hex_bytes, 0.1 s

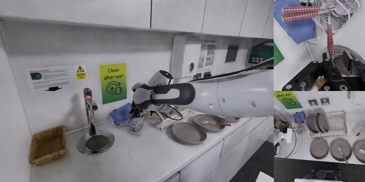R -29 387 693, -46 79 40, 20 53 -83, 30. Camera 555, 0 33 94, 100 0 0

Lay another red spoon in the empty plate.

8087FD864800800800AC2
